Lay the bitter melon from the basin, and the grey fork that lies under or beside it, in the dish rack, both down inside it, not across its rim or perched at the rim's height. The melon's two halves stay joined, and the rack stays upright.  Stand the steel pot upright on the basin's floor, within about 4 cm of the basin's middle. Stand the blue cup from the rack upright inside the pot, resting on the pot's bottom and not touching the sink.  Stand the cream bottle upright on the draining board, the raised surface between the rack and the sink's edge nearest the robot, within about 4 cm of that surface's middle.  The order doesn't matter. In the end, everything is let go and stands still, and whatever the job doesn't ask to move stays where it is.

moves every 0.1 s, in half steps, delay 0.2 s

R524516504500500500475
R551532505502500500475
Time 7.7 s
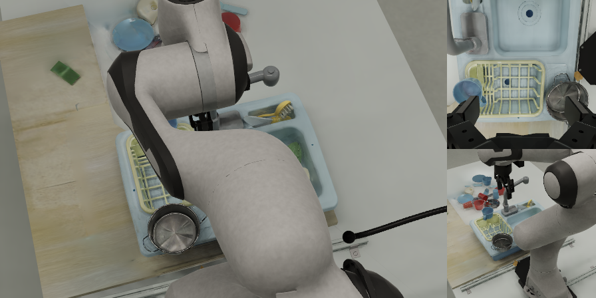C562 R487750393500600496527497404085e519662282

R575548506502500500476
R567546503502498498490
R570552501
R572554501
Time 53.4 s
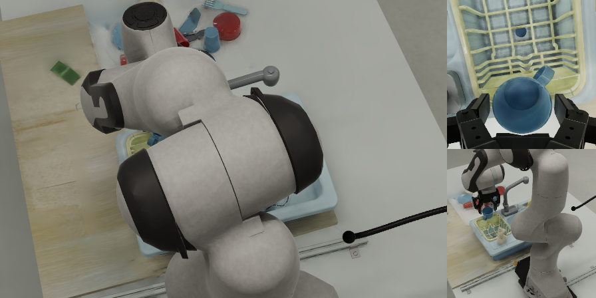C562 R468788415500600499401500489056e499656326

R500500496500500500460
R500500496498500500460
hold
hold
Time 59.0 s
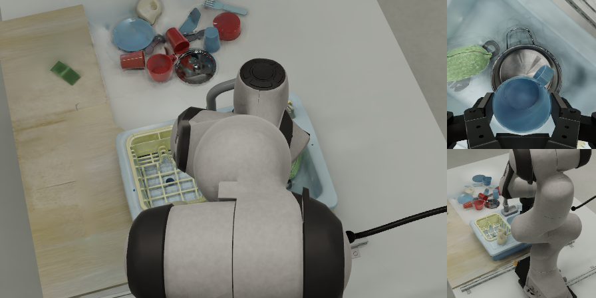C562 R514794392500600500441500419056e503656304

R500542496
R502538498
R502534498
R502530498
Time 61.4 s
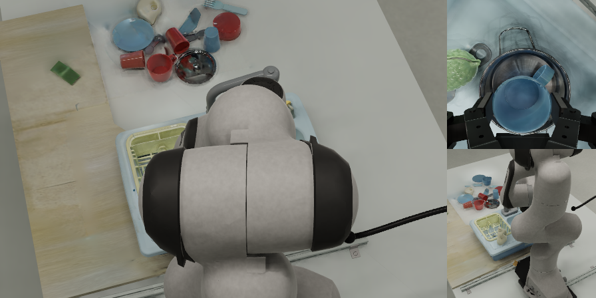C562 R514804391501600500441500419066e506655317

hold
hold
hold
hold
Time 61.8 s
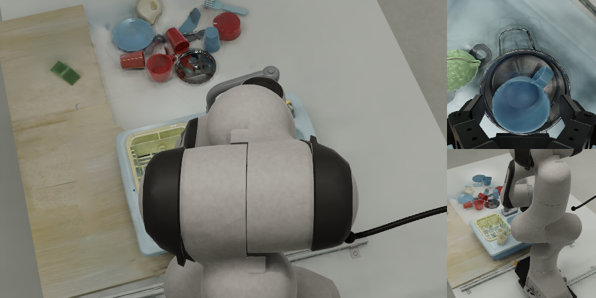C562 R514804391501600500441500419075e506655318

hold
hold
hold
hold
R500462498500496500500
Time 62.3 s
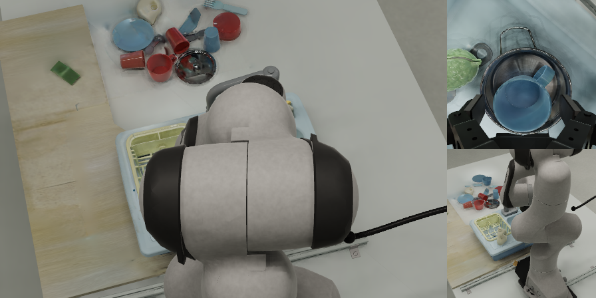C562 R514804392501600499441500419075e506655318

R500424498502492500500
R504416502504476498500
R509416505510462497500
R515440505512450497500
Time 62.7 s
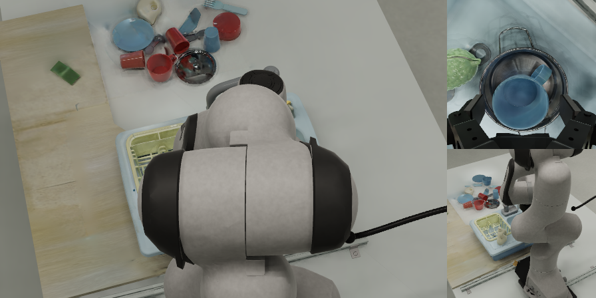C562 R514800392501600496443497418075e505655314

R518464502510446499500
R522484502506444499500
R524498502504444500500
R525502506506442499500
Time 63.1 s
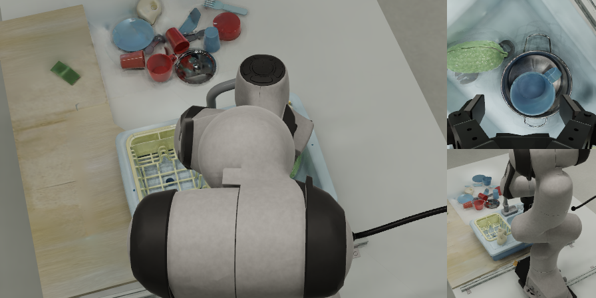C562 R518793394504600500467501405075e504655305

R524504514506442499500
R522508516508442499500
R520510518506442499500
R520512516506442499500
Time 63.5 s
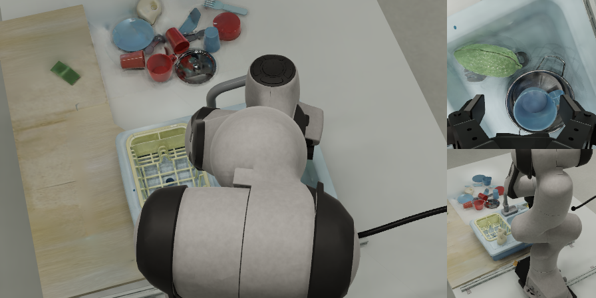C562 R523793395505600502491503400075e506655306

R518512516504446500500
R512508515504458502500
R507506513504458500500
R505506514504452500500
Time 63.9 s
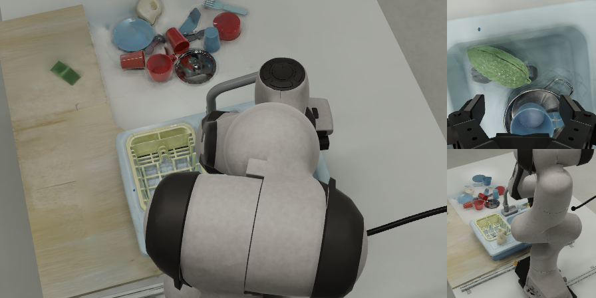C562 R527794397506600504516503401075e508655308

R503506512506446497500
R501506512506444497500
R499506510506442497500
R497506506504442496500
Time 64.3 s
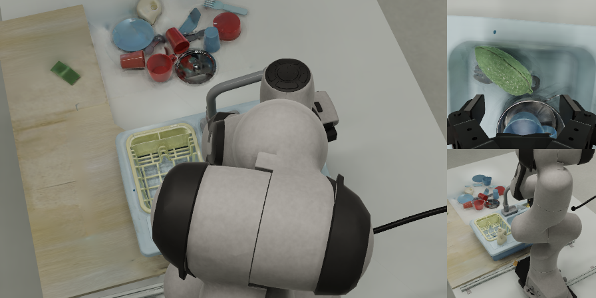C562 R529794398507600506538503408075e509655310

R494506505504442496500
R492506505504442496500
R492506503506442495500
R490508501506442497500
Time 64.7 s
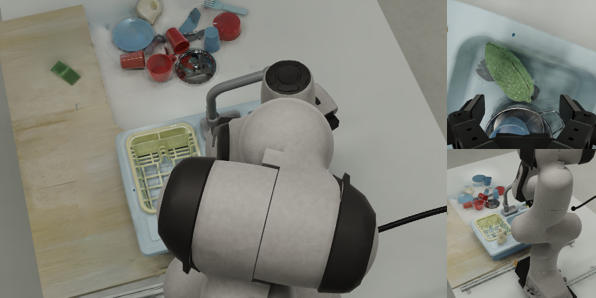C562 R531795399509599508562500421075e511655311

R490510499506442497500
R488510497504442498500
R486508497504458498500
R484506498504474500500
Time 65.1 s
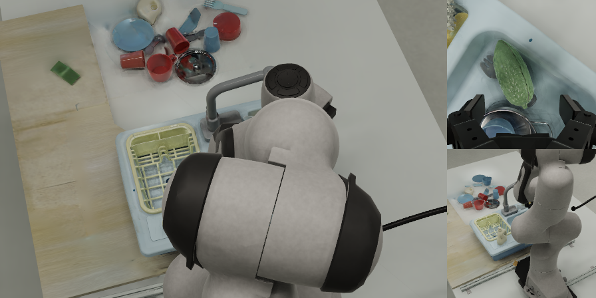C562 R532795399510599510582498443075e512655311

R484504498504486502500
R484504498504490504500
R484504498504492504500
R484504498504492504500
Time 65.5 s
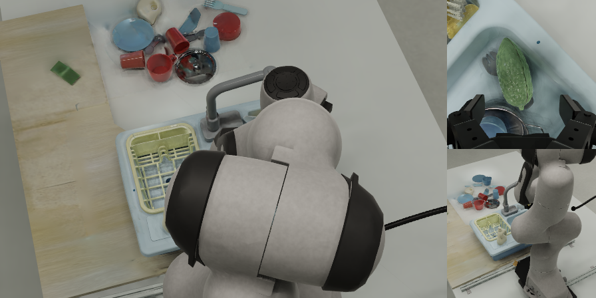C562 R532796399511599511585497447075e512655312

R487504495504494504500
R491502495
R496500496
hold
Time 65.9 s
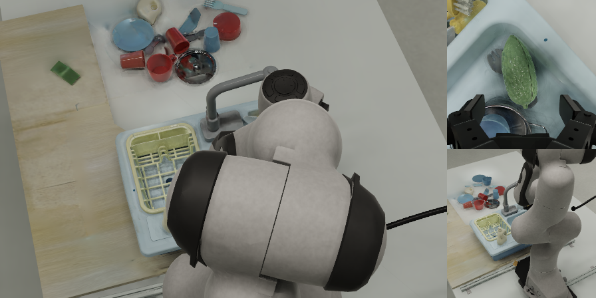C562 R530796399509599513587498450075e513655312

R500494502
R500494502
R500494502
R500494502
R500494502
R500494502
R500496502
hold
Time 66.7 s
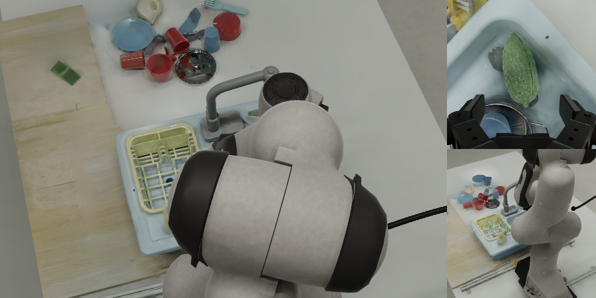C562 R530796399509599513587499451075e513655311

hold
hold
hold
hold
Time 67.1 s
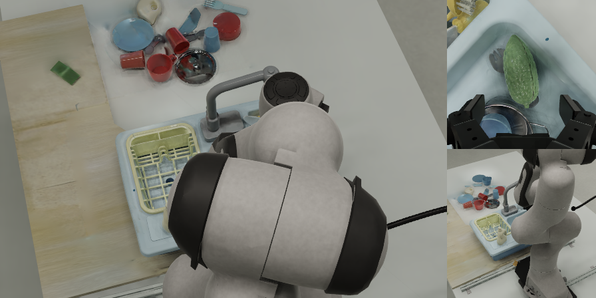C562 R530796399509599514587499450075e513655311

R500504498498498500478
R500508498496498502478
R500512500496498502479
R502516500494496503493
R504532504
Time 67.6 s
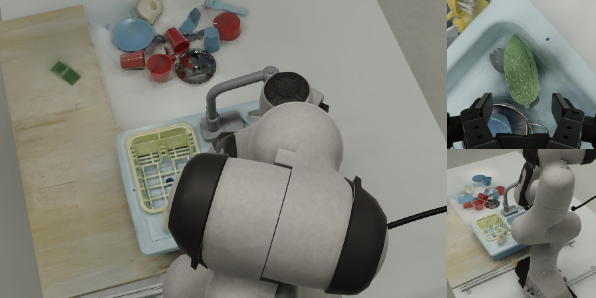C562 R530796399508599514587500451053e513655311

R505544506
R507554507
R507556511
R509554511
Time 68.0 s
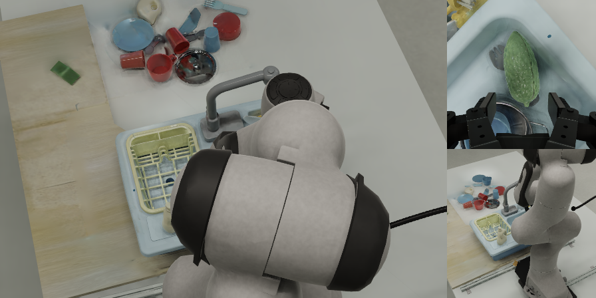C562 R529799399507599513588500452053e514655315

R509546513
R512540515
R512536515
R512536515
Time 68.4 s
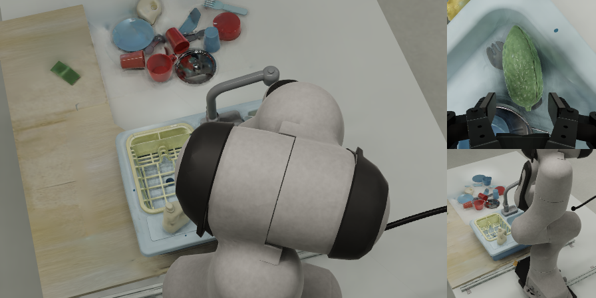C562 R529804399506599512588500453053e514655321

R511534513
R511528513
R513524511
R511518511
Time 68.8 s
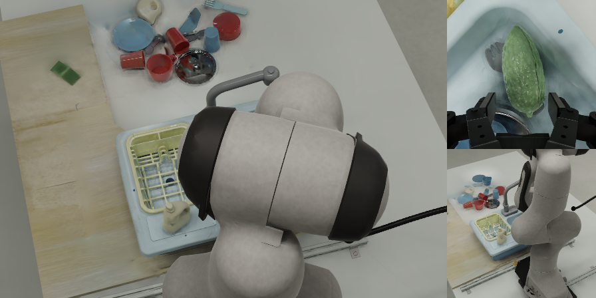C562 R529806399506599511588500453053e515655326

R511516511
R511514509
R511514509
R509514507
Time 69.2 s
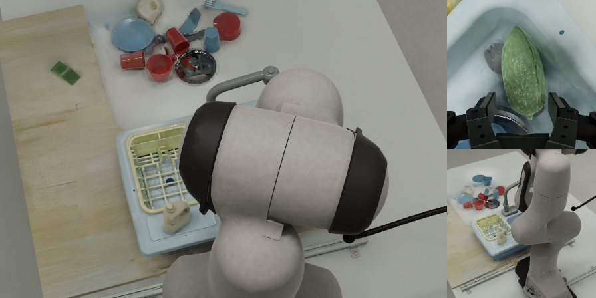C562 R530807400506599512588500453053e515656328

R507514505
R502510504
R498504502
R496498502
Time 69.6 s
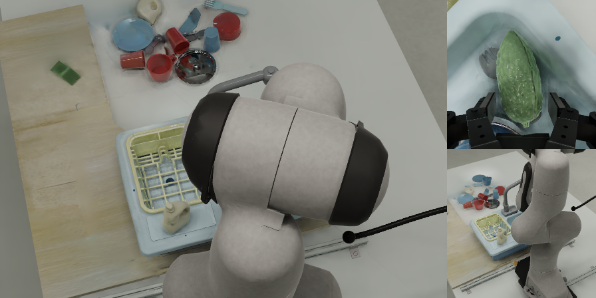C562 R531809400507599511588499452053e516656331

R496494500
R496494500
R496494498
R498494498
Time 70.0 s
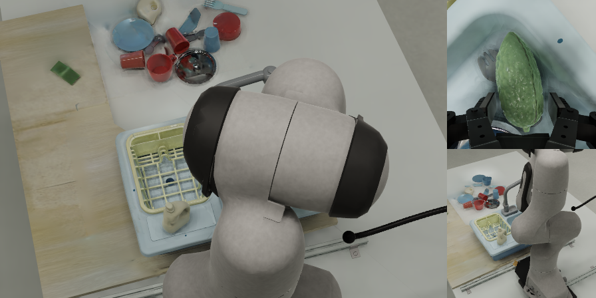C562 R531809401507599511588499452053e516656332

R500494498
R500494498
R500494498
R500494498
R500494498502500500460
R500496496500500500460
R499498494500500500460
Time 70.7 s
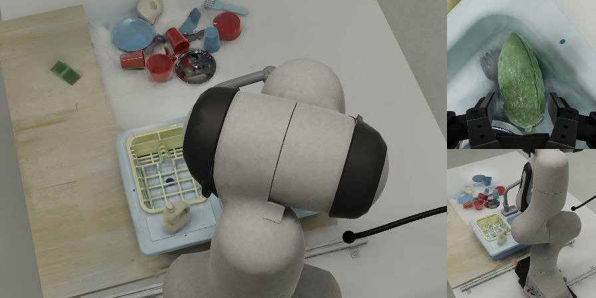C562 R531808401507599512588499452046e516656332

R497500492500500500461
R497500492498500500461
R497500494500500500461
hold
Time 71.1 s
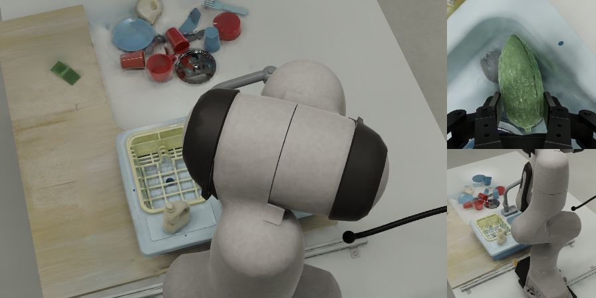C562 R531808401507599512588499452039e516656331

hold
hold
hold
R498458496500504500490
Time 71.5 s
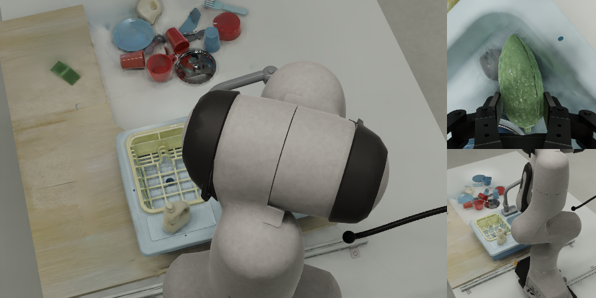C562 R531808400507599512588499452039e515656328

R495414490
R491372487502512502490
R482342486506516503490
R468334483509518507490
R456338478509520509490
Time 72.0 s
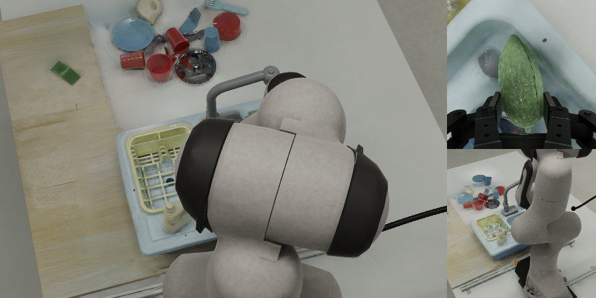C562 R532793399510599509585497447039e513656308

R420368480511524511490
R386398486509528513490
R368442491509528513490
R367476496505524512490
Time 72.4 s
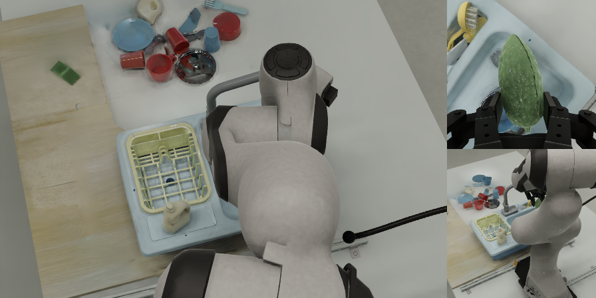C562 R524772397510599513577501436039e510661283

R375498499503520512490
R381510498501518512490
R381514500499518512490
R382516502499516512490
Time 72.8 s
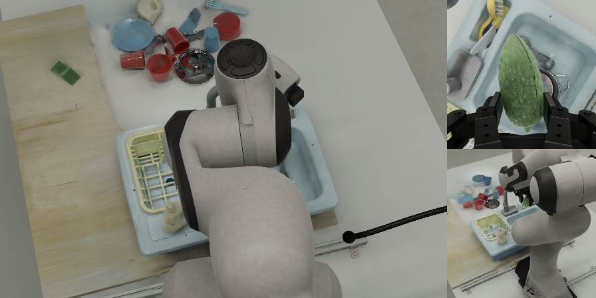C562 R510770396510598516569504428039e510665276

R380520502499514512490
R378526504499512512490
R376530509499510512490
R376534511499510512490
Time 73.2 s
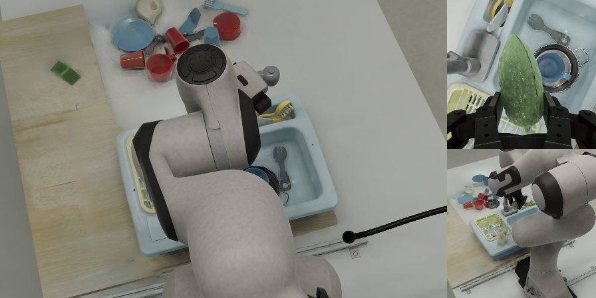C562 R497770395510598517562507422039e510664277

R374536511497512512490
R372536511495512513490
R374548511497518514490
R382554510498522516490
